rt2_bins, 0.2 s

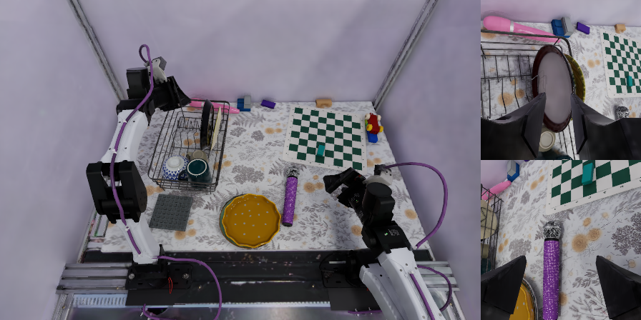R 247 -260 158, 94 7 -34, -16 -79 -59, 86. L 519 242 267, 79 -46 -41, -26 -85 45, 30. Camera -185 50 917, 57 0 -82, -1 -100 0

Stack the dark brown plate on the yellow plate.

0 128 128 128 128 128 128 0 131 126 123 125 129 130 164
